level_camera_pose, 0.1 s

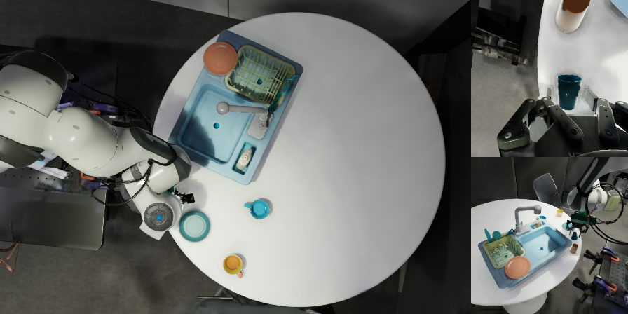R -188 1496 -15, -3 99 11, 98 0 21, 58. Camera 1516, 0 100 7, 100 0 0
R453874246497599511598500521058

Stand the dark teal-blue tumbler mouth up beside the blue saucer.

R452873246502599489598500520058
